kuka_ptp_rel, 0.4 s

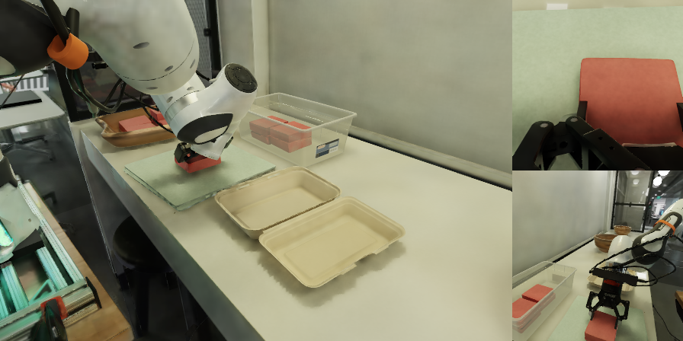R joints -87 68 59 -139 -39 152 95, 452 54 32, 6 69 -72, 100 -9 0, 78. Camera 25 -689 409, 58 68 -45, 75 -66 -5

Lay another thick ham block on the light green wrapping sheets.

PTP_REL {A1 -0.12, A2 0.07, A3 0.03, A4 0.04, A5 -0.03, A6 -0.19, A7 -0.16}
GRIP(88.4)
